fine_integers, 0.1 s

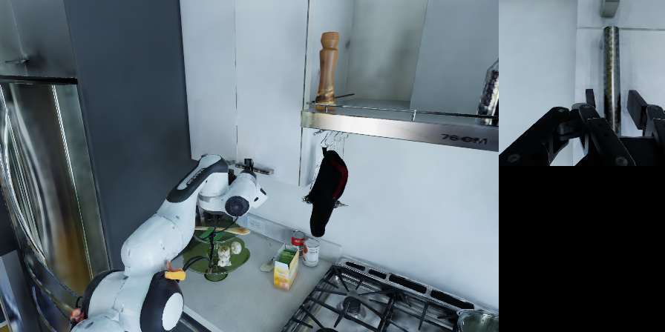R 827 335 533, 81 59 0, -1 1 100, 39. Camera 10 -413 912, 70 64 -32, 68 -73 0
82666,33485,53263,8351,16513,16494,3872

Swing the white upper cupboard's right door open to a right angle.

82712,33495,53253,8367,16508,16537,3824
